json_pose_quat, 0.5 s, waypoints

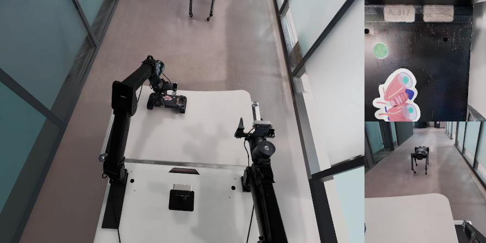R 249 -292 161, 100 3 -8, 2 -100 -4, 88. L 431 131 23, -15 -28 -95, -99 6 13, 88. Camera -174 5 920, 47 2 -88, 6 -100 1
{"right": {"position": [0.249, -0.292, 0.161], "rotation": [0.021, -0.735, 0.003, -0.678], "gripper": 0.088}, "left": {"position": [0.431, 0.131, 0.023], "rotation": [0.150, 0.683, -0.713, 0.050], "gripper": 0.088}}

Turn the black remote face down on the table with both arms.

{"left": {"position": [0.431, 0.128, 0.022], "rotation": [0.155, 0.684, -0.710, 0.058], "gripper": 0.047}}
